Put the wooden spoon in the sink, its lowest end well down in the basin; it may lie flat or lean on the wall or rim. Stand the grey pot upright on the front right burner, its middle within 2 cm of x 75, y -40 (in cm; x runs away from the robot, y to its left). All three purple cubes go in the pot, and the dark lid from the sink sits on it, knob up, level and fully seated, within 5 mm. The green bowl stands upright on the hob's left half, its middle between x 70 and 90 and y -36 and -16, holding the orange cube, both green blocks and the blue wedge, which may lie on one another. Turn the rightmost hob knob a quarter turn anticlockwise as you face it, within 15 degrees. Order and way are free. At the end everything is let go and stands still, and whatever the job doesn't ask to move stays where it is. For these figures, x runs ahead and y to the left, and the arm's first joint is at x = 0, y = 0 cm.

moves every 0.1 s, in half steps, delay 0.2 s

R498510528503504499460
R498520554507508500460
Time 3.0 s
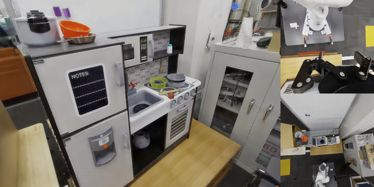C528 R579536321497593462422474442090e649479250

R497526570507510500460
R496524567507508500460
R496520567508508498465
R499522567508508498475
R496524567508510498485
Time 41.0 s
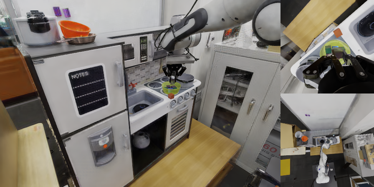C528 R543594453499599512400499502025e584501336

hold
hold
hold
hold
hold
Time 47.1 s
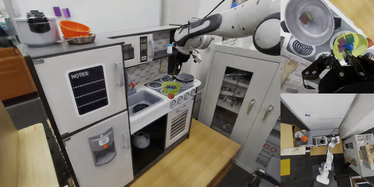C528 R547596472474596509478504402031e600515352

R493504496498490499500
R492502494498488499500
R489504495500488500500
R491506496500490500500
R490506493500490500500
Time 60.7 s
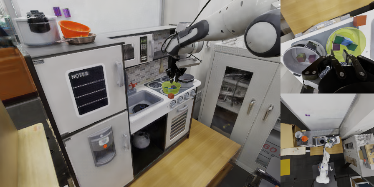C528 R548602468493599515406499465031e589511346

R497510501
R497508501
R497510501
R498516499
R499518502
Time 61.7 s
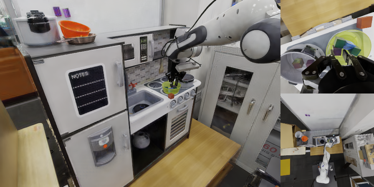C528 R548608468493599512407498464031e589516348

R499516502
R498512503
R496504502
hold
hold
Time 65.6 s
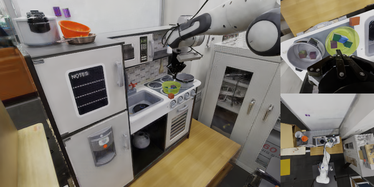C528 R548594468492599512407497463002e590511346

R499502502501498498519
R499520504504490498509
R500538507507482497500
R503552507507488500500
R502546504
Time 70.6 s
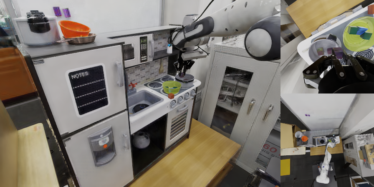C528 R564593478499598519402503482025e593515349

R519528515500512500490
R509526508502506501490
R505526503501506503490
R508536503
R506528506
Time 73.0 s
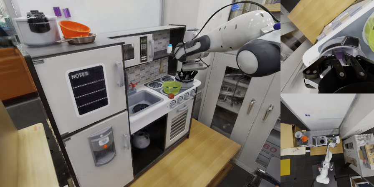C528 R572611483504598519400504498025e594526354

R499480497500500500507
R499460494
R492438483500496500500
R487436472500494500500
R476452460500490500500
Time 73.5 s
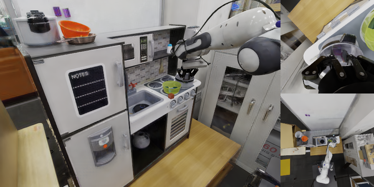C528 R572606483503598519400504497031e594523353

R469464453502486501500
R463480447502482501500
R462486441502482501500
R462494441502482501500
R461500443503480502500
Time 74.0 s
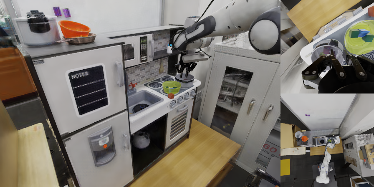C528 R563595472499598519401502485031e592508345

R461504443503480502500
R461506443502482501500
R461510443502482501500
R462512446502482501500
R480508465503488499500
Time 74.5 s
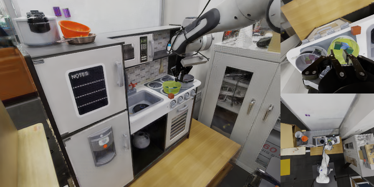C528 R552595458494598520405501468031e591497336

R484506470503490499500
R481506471502490501500
R477510463502490501500
R485506476502494501500
R492504483502494501500
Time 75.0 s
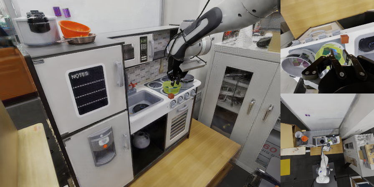C528 R545597449491598520410500457031e591492332

R494504484500494500500
R491504482500494500500
R491502484
R493502486502496501500
R493504486
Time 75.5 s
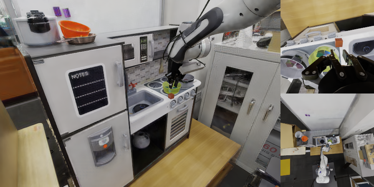C528 R542598445489597520412500452031e591491330

R493504486502496501500
R495502489
R500500493
R501500496
hold
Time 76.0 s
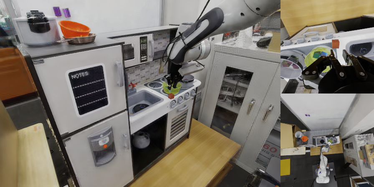C528 R540599443488597520414500450031e591490329

hold
hold
hold
hold
hold
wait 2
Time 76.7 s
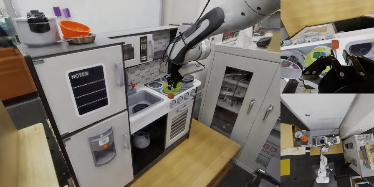C528 R540599442488597520414500450031e591490329

R502522501500498500509
R503538499500498500509
R501546503500498500506
R496528502
R496516502
R499516502
R499522502
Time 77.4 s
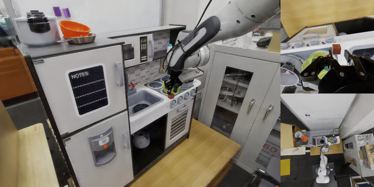C528 R540607442488597520414500449041e589492331

R498520503
R496512502
R499512502
R499516502
R499516502
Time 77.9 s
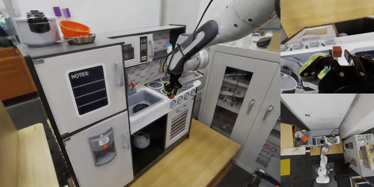C528 R540610442488597520414500449041e589494332

R497510501
R497502501
hold
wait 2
R499500502500500500460
R499500502500500500460
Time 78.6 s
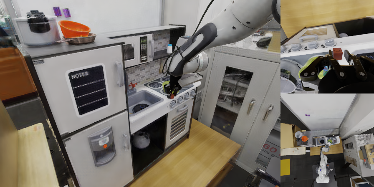C528 R540613442488597520414500449041e588495333

R499500502500500500463
R500500500500500500474
R500500500500500500476
R500500500500500500476
R500490500500500500476
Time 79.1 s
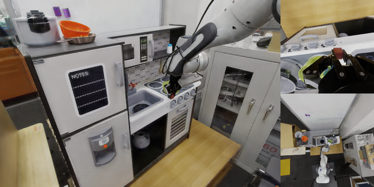C528 R540612442488597520414500449025e589494333

R500480500
R501458498
R504444498
R504428498
R503422499
R501452498
R502486497
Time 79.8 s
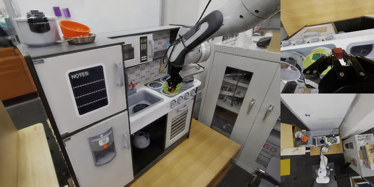C528 R540600442487597520414500449025e591490329

R503510499
R502504501
R502496501
R503496499
hold
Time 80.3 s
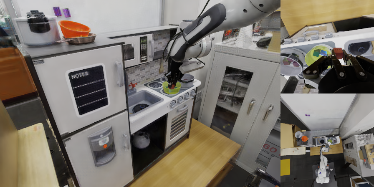C528 R540596442488597520414500449025e592489328

hold
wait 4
R505496525500506500490
R509494552500512500490
R510496572500514500490
R507504572497514501490
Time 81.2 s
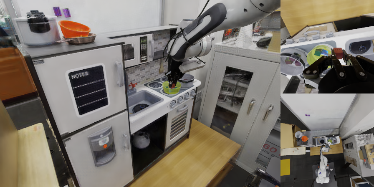C528 R541595445489597521413500452025e591490329

R506510567499514502490
R507514565499514502490
R508528560499514502490
R505534554499512502490
R501524534499506502490
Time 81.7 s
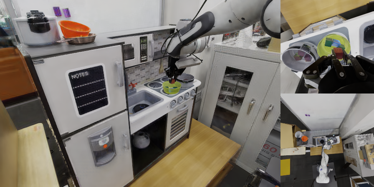C528 R544597461491597522407500464025e589500338

R498522521499504502490
R498524513
R501532517500504500490
R502528516
R498516511
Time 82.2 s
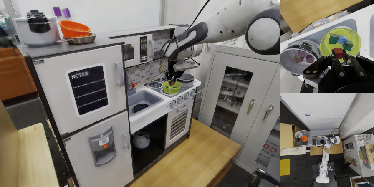C528 R545604468493597522405500469025e588509344

R498512503
R499516502
R498520503
R498512503
R498510503
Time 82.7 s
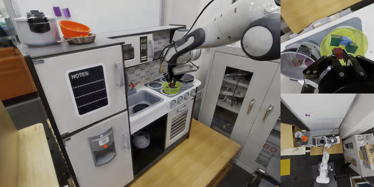C528 R545609469493597522405500470025e587513346

R498512503
R498512503
R498508503
hold
hold
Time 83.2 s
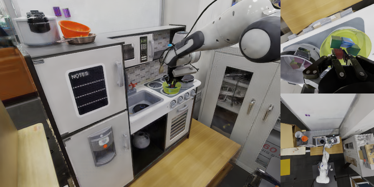C528 R546611469493597522405500470025e587514346

hold
hold
hold
hold
hold
hold
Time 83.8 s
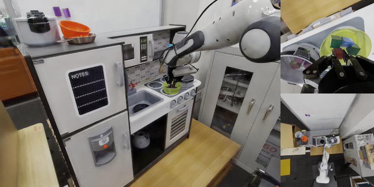C528 R545611470493597522405500470025e587514346

R500500500499500502514
R500500500499500502507
R501480498500500500507
R501460496
R486446478500498500500
R474448466501496498500
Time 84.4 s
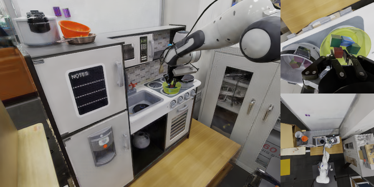C528 R545610470492597522405499470031e587514347

R457468457503494499500
R451480458503494499500
R453490459504494501500
R451490458504494501500
R448500456504494501500
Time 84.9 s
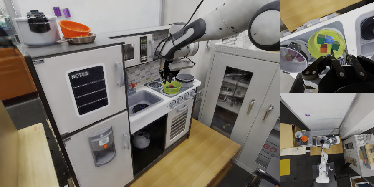C528 R535599462490597523406499465031e585505340

R449510457503494499500
R452520461504492501500
R452522461504492501500
R452524461504492501500
R452526461504494501500
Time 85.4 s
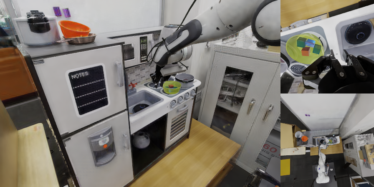C528 R521601451488596525409499458031e581502335

R455530463503494502500
R457534464503494502500
R474520481
R479518484503496499500
R479518484
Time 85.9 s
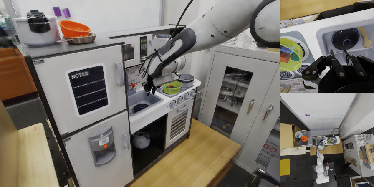C528 R508608442484595526412499452031e577502332

R473522480503496499500
R480518487
R491510492502498501500
R494508494
R489510491502498501500
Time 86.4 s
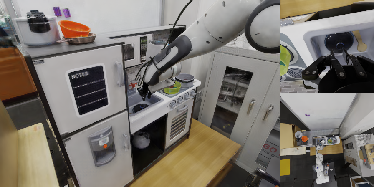C528 R503613438484595527414500449031e574504331

R489510491
R491510492
R491508492501498498500
R492508494
R495506497
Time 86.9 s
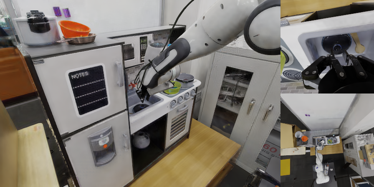C528 R500615436483595527415499448031e573505331

hold
hold
hold
hold
hold
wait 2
